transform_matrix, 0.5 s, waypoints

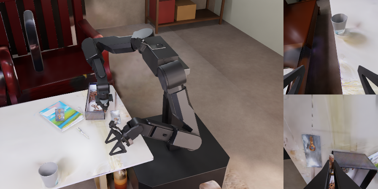R 404 -100 105, 0 -1 -100, 99 -14 1, 7. L 465 299 183, 85 7 -53, -1 -99 -15, 99. Base. Camera 651 1352 1214, -26 -78 -56, -95 31 0
right matrix: 0.142 0.990 0.003 0.404 0.990 -0.142 -0.015 -0.100 -0.014 0.006 -1.000 0.105; gripper: 0.007
left matrix: 0.533 -0.012 0.846 0.465 -0.134 -0.988 0.070 0.299 0.835 -0.151 -0.529 0.183; gripper: 0.099
base: 0.000 0.000 0.000

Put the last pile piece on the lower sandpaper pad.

right matrix: 0.161 0.987 0.025 0.370 0.986 -0.160 -0.041 -0.132 -0.037 0.031 -0.999 0.107; gripper: 0.001
left matrix: 0.532 -0.013 0.847 0.465 -0.134 -0.989 0.069 0.299 0.836 -0.151 -0.528 0.183
